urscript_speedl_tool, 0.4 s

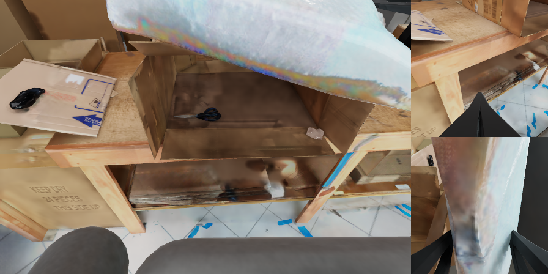R 219 97 302, -96 -8 27, 5 -99 -11, 57. L -493 432 201, 49 26 83, 86 -1 -50, 0. Base. Camera 541, -1 71 70, 100 1 0

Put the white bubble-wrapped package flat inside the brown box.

speedl(in_tool([0.058, -0.066, 0.079, -0.04, 0.43, -0.04]), a=5) # right
rq_move(205) # right
speedl(in_tool([0.000, 0.000, 0.000, 0.00, 0.00, 0.00]), a=5) # left
rq_move(255) # left
set_base([0.000, 0.000, 0.000])
